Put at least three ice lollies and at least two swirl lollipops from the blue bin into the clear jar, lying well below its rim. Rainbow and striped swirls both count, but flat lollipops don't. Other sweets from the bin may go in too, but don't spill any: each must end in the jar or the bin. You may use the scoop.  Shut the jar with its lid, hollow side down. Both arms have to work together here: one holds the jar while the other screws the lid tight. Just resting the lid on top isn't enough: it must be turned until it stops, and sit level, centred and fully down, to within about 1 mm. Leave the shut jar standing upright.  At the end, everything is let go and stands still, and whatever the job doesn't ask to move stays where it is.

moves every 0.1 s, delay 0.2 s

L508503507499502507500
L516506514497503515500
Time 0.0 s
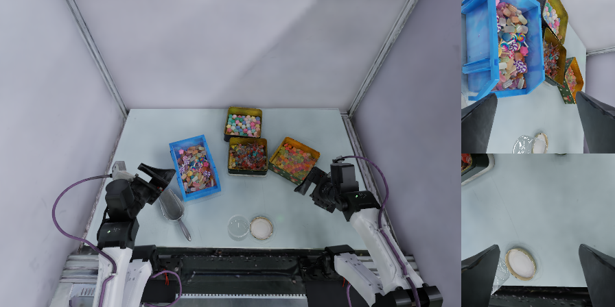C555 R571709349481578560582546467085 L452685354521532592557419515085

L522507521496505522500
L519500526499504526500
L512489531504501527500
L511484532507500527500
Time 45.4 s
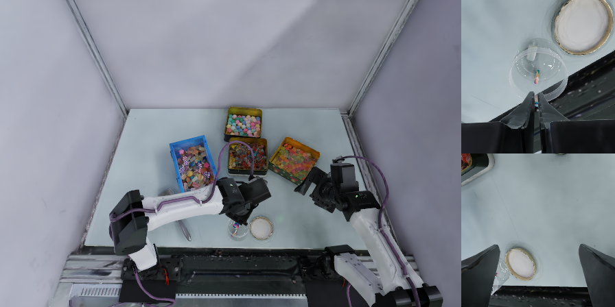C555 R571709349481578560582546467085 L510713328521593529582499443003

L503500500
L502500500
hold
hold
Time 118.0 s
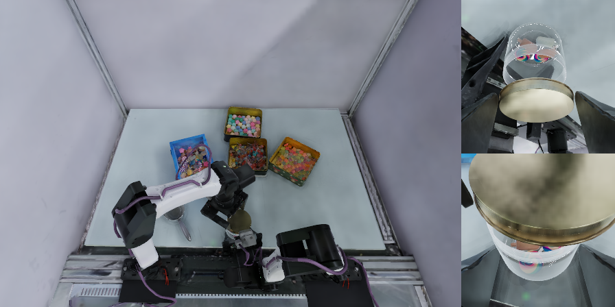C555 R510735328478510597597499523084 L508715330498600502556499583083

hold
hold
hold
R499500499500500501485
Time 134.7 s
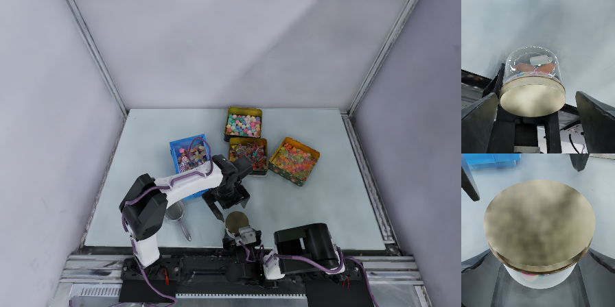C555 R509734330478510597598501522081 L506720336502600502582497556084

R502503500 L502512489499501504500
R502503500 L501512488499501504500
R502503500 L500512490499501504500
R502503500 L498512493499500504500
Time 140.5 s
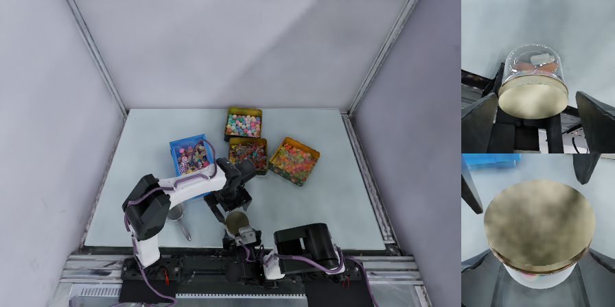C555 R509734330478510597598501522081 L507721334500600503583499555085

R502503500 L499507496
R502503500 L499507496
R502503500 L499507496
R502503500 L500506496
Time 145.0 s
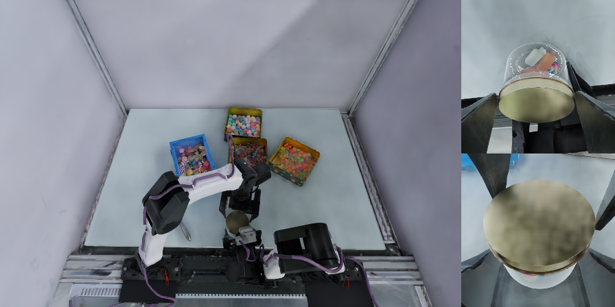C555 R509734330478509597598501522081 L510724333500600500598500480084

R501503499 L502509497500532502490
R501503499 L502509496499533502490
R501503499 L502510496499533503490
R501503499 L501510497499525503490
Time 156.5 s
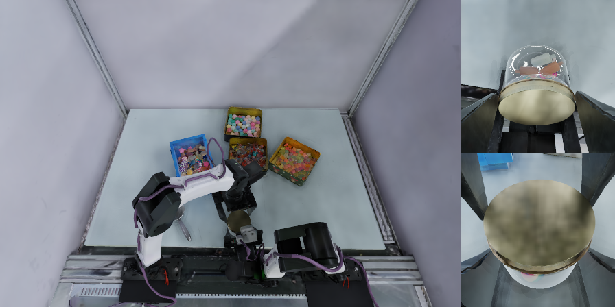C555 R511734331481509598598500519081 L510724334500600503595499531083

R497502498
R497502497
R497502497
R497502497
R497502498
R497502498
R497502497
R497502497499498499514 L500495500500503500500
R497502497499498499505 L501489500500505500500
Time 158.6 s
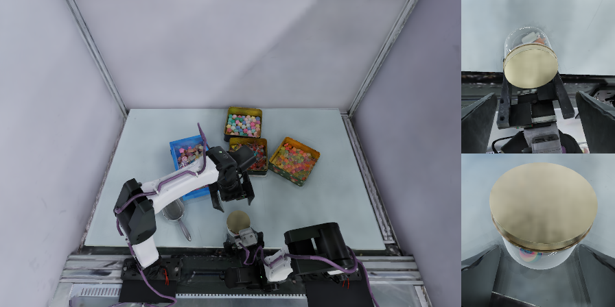C555 R512735324473520594595493529084 L508705337514599509596484521085

R507478491493494501500 L502500505
R507485492495494499500 L502502503
R506488492496495498500 L501504501
R506484492496495499500 L500504501
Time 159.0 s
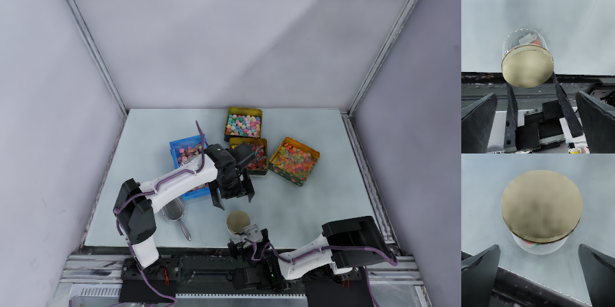C555 R514728321465531589593497537084 L509703338516598510596482522085

R503479493497495502500 L500503501
R502480495497496502500
R502482496498496502500
R502484496499497501500
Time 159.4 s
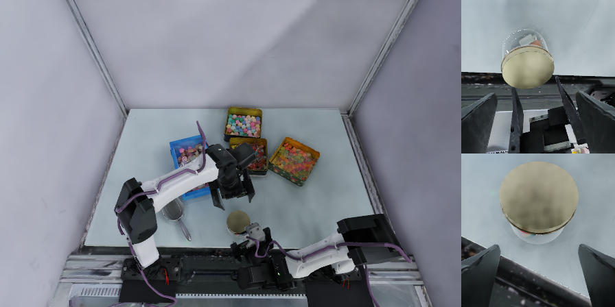C555 R516726319462537585591497542084 L509704338515598510596483523085

R502484496499497501500
R501485497
R498486498501499503500
R496486499502500504500
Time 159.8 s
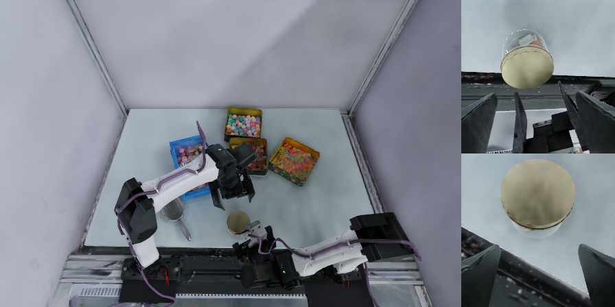C555 R518724317460542582589496546084 L509704338515598510596483523085

R495487500502500505500
R494486500502500506500
R493485500502500506500
R494486501502501506500
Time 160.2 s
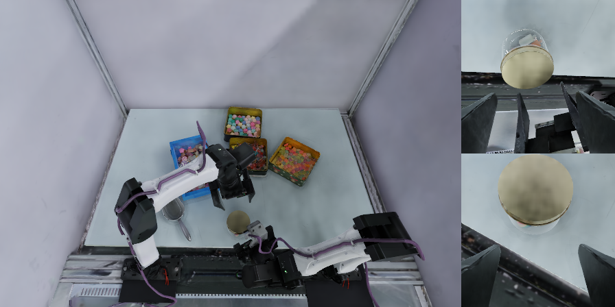C555 R518724317460543581588495547084 L509704338515598510596483523085

R494489501502501505500
R495491502502502504500
R496492502502502504500
R496493502502501503500
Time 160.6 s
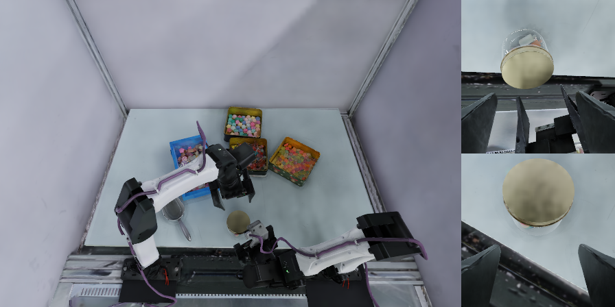C555 R518723317458542581588496548084 L509704338515598510596483523085

R496494501501501503500
R497496501
R498497500
hold
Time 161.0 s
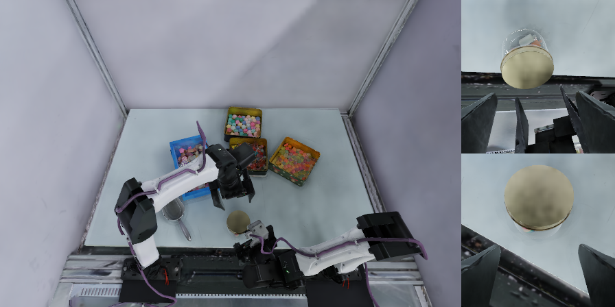C555 R517721317458539582588498547084 L509704338515598510596483523085

hold
hold
hold
hold
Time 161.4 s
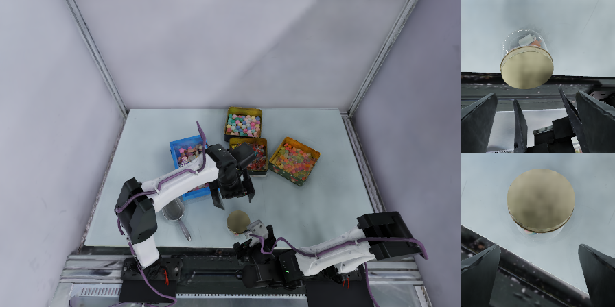C555 R517721317458539582589499546084 L509704338515598510596483523085

hold
hold
hold
hold
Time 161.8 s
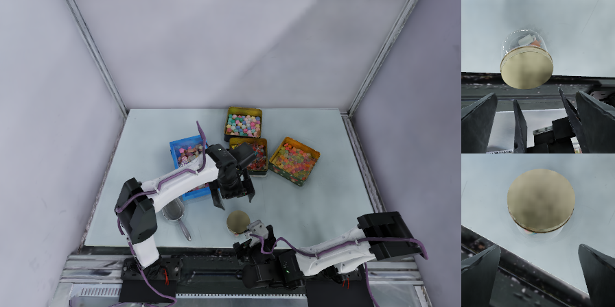C555 R517721317458539582589499546084 L509704338515598510596483523085

hold
hold
hold
hold
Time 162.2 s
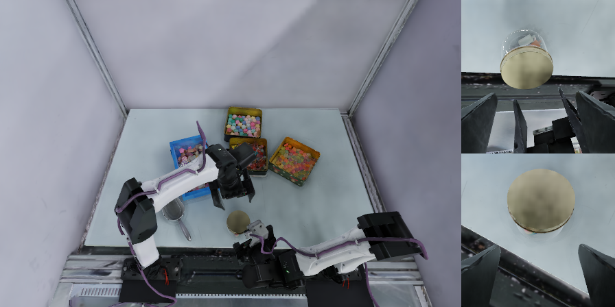C555 R517721317458539582589499546084 L509704338515598510596483523085

hold
hold
hold
hold
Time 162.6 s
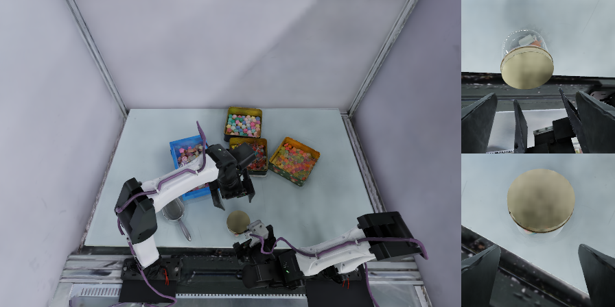C555 R517721317458539582589499546084 L509704338515598510596483523085

done
